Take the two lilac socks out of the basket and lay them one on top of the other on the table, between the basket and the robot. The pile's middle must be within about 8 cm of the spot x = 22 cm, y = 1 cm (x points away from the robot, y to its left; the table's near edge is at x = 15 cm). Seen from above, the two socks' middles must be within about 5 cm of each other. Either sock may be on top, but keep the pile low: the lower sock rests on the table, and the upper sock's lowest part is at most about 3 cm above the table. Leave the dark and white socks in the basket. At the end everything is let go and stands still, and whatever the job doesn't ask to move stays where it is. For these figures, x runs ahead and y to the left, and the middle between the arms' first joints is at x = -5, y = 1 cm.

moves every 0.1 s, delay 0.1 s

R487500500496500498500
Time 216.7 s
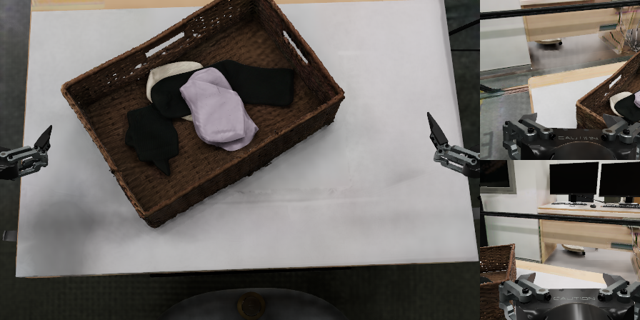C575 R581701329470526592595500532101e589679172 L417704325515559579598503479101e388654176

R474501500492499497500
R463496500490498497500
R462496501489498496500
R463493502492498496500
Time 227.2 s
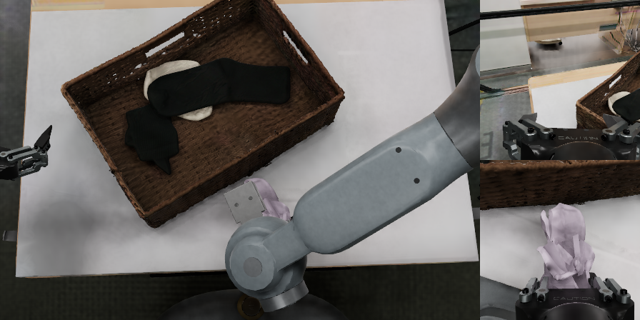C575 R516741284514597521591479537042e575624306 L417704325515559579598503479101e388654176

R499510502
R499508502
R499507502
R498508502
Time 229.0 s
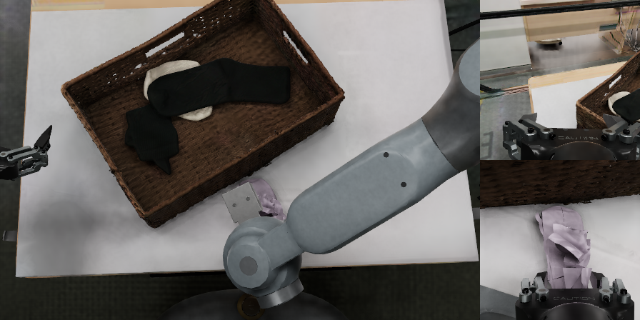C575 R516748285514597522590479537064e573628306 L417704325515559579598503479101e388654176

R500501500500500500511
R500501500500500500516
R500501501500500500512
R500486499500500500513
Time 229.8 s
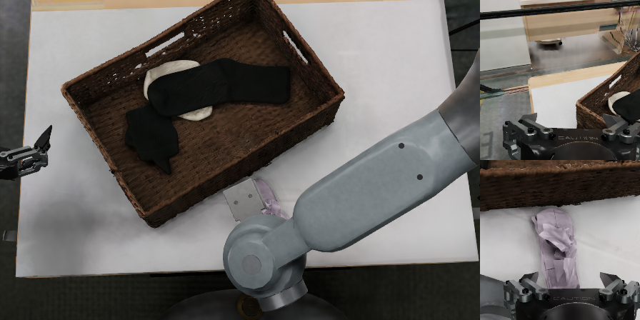C575 R517735284515597521591478536096e576621306 L417704325515559579598503479101e388654176

R498441499
R497465501
R497488501
R500499499
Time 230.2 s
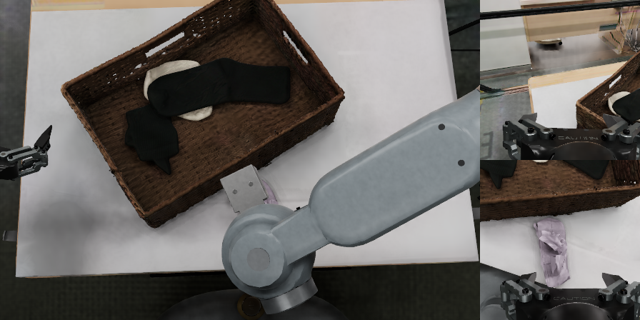C575 R516717283514597521591479537099e580610306 L417704325515559579598503479101e388654176

hold
hold
hold
hold
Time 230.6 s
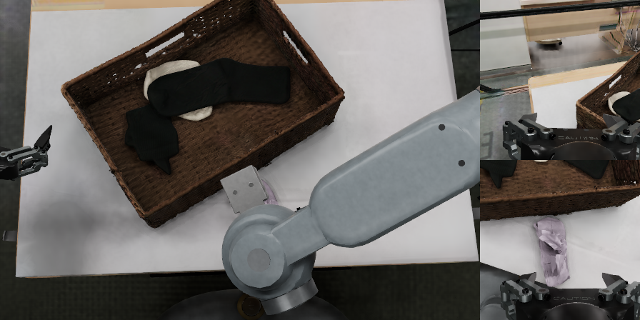C575 R516717283514597521590479537099e580610306 L417704325515559579598503479101e388654176

hold
hold
hold
hold
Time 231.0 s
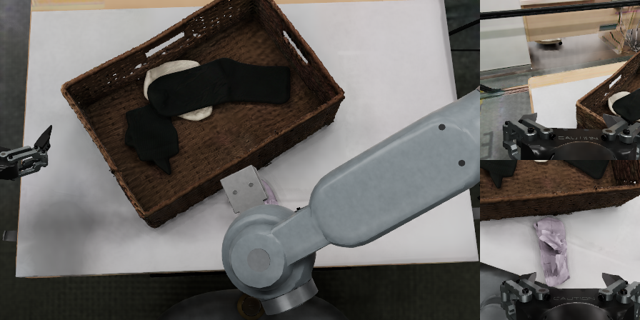C575 R516717283514597521590479537099e580610306 L417704325515559579598503479101e388654176

hold
hold
hold
hold
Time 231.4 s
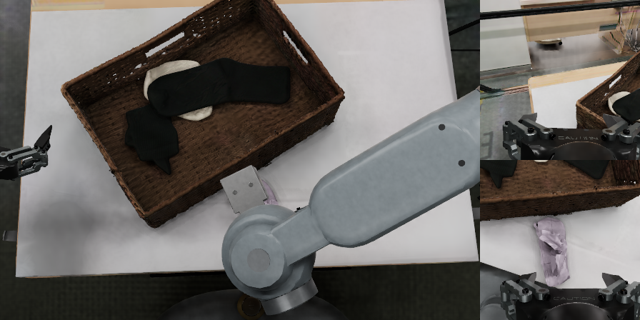C575 R516717283514597521590479537099e580610306 L417704325515559579598503479101e388654176

done
